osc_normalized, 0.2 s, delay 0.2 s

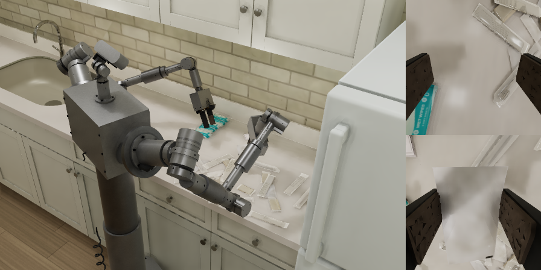R 552 -108 117, 20 43 -88, -38 -79 -48, 46. L 519 158 119, -3 -53 -85, -81 -48 33, 71. Camera -553 -1268 1275, 48 67 -56, 81 -59 0

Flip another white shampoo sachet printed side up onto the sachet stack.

[0.033, 0.026, 0.093, 0.155, -0.097, 0.100, -0.07, 0.033, -0.096, 0.082, -0.200, 0.043, 0.107, -0.84]
